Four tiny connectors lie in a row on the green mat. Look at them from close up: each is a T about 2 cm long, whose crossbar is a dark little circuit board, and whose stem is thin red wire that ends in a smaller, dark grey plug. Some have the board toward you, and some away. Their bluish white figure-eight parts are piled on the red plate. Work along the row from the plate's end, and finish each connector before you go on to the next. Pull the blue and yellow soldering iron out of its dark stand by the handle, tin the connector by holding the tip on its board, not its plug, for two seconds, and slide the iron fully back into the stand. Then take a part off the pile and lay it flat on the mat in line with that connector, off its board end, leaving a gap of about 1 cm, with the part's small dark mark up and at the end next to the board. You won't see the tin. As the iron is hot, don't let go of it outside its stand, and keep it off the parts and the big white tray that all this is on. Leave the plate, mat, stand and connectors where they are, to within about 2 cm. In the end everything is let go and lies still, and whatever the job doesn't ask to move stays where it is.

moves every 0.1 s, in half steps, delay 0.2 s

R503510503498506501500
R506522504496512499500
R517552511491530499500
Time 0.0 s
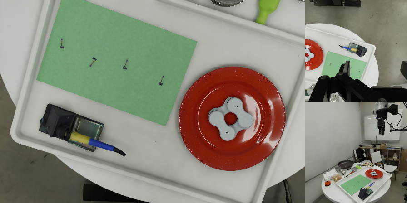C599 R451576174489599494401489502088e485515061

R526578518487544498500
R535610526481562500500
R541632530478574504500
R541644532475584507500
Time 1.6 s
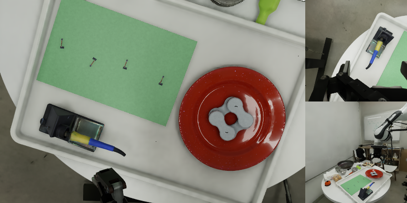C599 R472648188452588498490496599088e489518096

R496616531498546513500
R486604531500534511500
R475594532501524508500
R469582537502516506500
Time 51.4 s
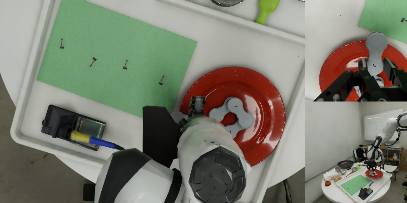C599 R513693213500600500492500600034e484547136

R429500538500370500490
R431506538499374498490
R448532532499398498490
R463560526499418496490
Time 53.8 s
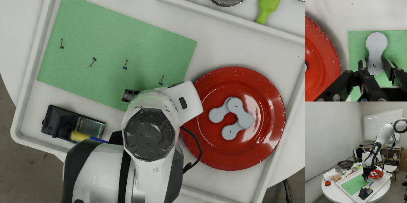C599 R493707223500600500406500535034e487558143

hold
hold
hold
R499502496500496500490
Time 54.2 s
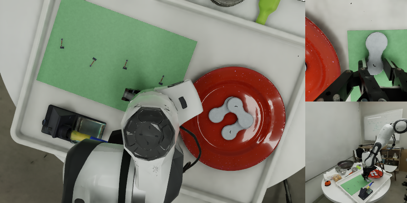C599 R493707223500600500407500536034e487558144

R499508496500494500490
R497510497500494500490
R499510496500494500490
R499510498
R500508500
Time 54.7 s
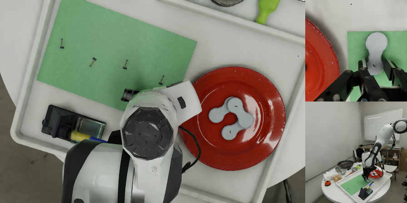C599 R493708222500600500406500535034e487559144

R501506502
R501506502
R501504504
R501502504
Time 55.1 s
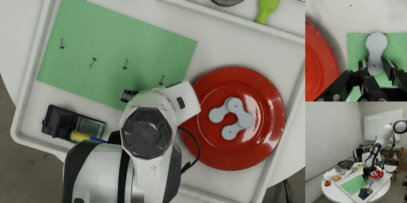C599 R493709222500600499406500535034e487559144

hold
hold
hold
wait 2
R502502499500498500514
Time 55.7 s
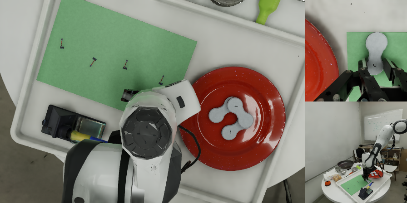C599 R493709222500600500406500534034e487559144

R500500500500500500510
R500500500500500500510
hold
hold
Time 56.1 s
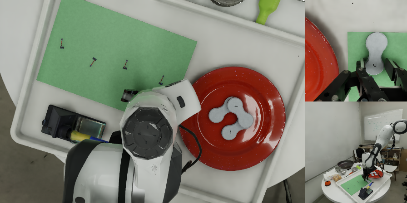C599 R493709222500600500406500533043e487560144

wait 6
R499490498
R499478498
R499448498
R499420496
R488386485492516503500
R477364466485532505500
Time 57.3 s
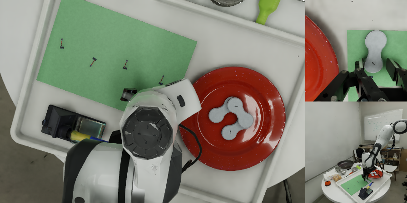C599 R493708224500600501406500533045e487558144

R461382444476554511500
R447410430471570515500
R440444422468578518500
R439470420469582520500
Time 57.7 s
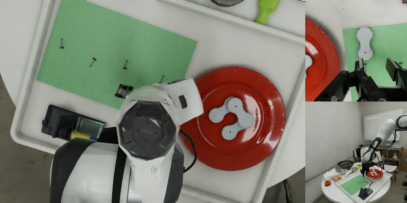C599 R490693224496600496412498547045e487551139

R440480422472584523500
R439482424473586525500
R435476426477586530500
R435470426477586532500
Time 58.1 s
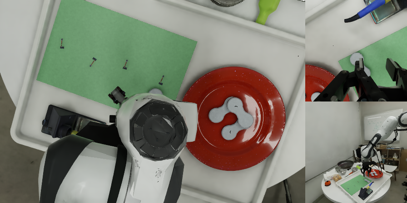C599 R481690216481597488436498577045e486547137

R438466427482586534500
R440464428487586534500
R443466431490582531500
R448470432491578529500
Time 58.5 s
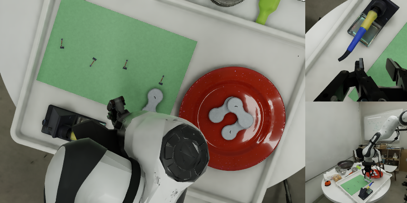C599 R471689210460591491473498596045e488544135

R449486440494566524500
R448502449496554518500
R456514461498534511500
R464522470499518504500
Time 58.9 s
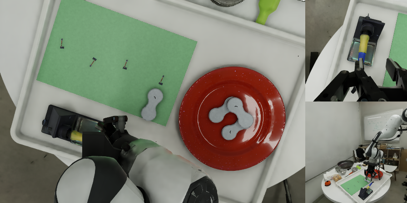C599 R463688204446584507511499599045e492541131

R476520481498508501500
R487516488
R494512489
R498506494
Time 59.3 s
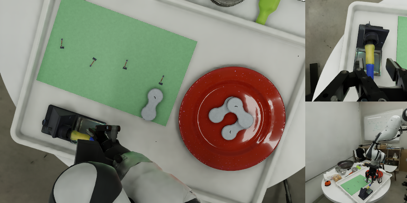C599 R457691201444582512520500598045e492541131

R497504497
R497504497
R497504497
R495504498
R495506498
R495506498
R497504499
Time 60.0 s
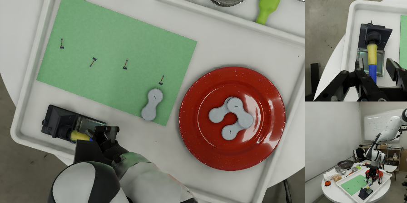C599 R457692200444582511520500598045e492542132

hold
hold
hold
R494510500500502500517
